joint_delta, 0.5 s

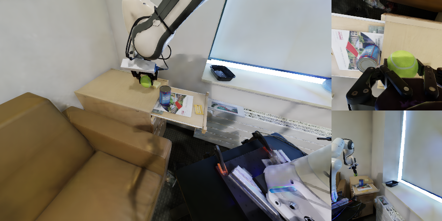R joints 16 36 15 -100 -29 138 77, 615 314 142, 18 -10 -98, 49 87 0, 65. Camera 62 420 482, 66 -28 -70, -33 -94 6

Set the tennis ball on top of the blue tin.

R416427494386509562432461
